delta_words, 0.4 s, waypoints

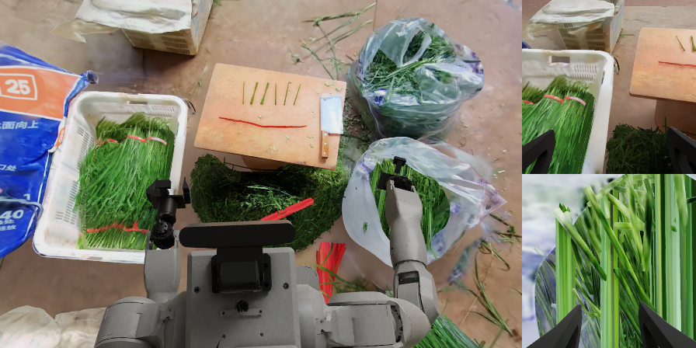R 511 1480 484, 11 91 40, 96 1 -28, 45. L -303 1203 395, -4 37 93, 100 3 3, 89. Camera 1367, 0 94 33, 100 0 0

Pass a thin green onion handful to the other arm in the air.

R right 2 down 9 away 8 tipaway 0 close 1
